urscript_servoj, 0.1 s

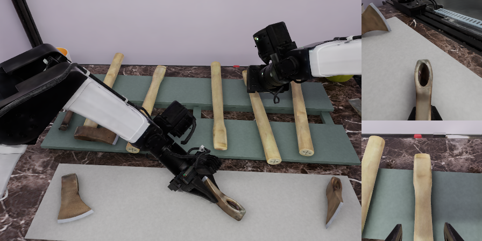R joints 34 124 92 -17 20 21, 511 -160 99, 71 3 -71, 4 -100 -1, 49. L joints -47 129 72 -5 62 63, 190 -26 29, -51 -76 -40, -81 58 -5, 14. Camera -120 30 562, 71 4 -70, 5 -100 -1
servoj([0.5989, 2.1600, 1.6070, -0.2913, 0.3439, 0.3679]) # right
rq_move(122) # right
servoj([-0.8284, 2.2588, 1.2645, -0.0891, 1.0904, 1.0976]) # left
rq_move(218) # left

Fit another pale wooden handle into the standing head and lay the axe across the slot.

servoj([0.5819, 2.2565, 1.6310, -0.2066, 0.3277, 0.3467]) # right
rq_move(124) # right
servoj([-0.8272, 2.2536, 1.2421, -0.1079, 1.0749, 1.0956]) # left
rq_move(255) # left
